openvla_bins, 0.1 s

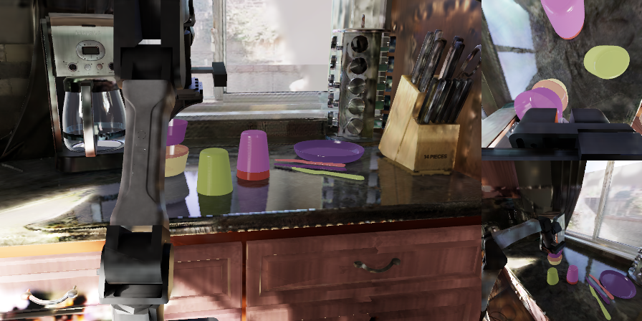R -175 -79 899, -2 88 48, 11 48 -87, 0. Camera 298, 0 -96 -27

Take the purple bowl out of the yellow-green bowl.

128 127 126 129 127 128 0
